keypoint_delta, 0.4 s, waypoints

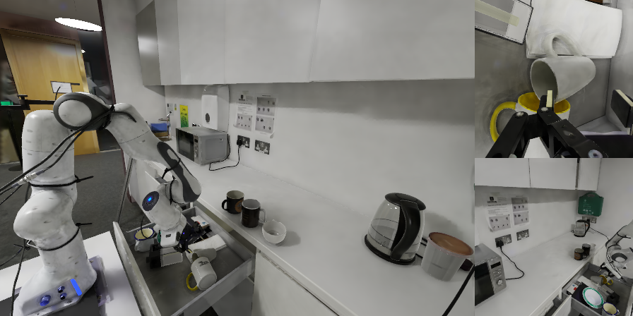R -160 647 703, 37 86 35, 65 -51 56, 66. Camera 571, 1 31 95, 100 -4 0

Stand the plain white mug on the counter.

R524557517502503494506497500
